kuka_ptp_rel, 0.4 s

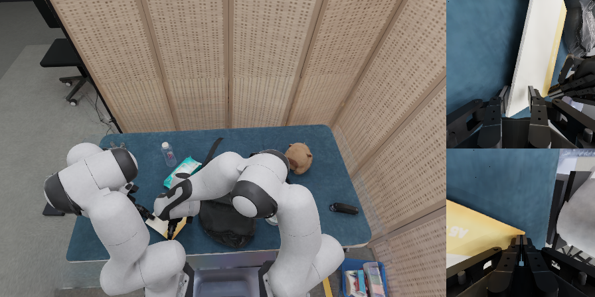R joints 30 32 31 -127 37 146 73, 171 254 29, -52 27 -81, -85 -3 53, 1. L joints 18 22 20 -141 -30 112 41, 258 363 29, -29 -70 -65, -25 -60 76, 27. Camera -115 -6 1145, 57 1 -82, 0 -100 -2

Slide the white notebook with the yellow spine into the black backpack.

R: GRIP(0.0)
L: PTP_REL {A1 -0.67, A2 -1.33, A3 0.38, A4 -1.18, A5 0.14, A6 1.02, A7 -0.37}
L: GRIP(35.4)
